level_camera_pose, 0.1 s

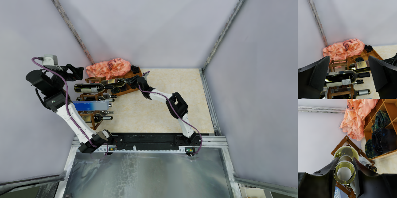R -192 764 587, -64 20 75, 21 97 -8, 29. L -426 467 454, 10 0 99, 99 -1 -10, 86. Camera 973, -2 88 47, 100 2 0
R452691397436520575521597492029 L394617364510500599599499490086

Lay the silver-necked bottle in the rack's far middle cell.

R450696397434508575503600493000 L394617364510500599599499490087
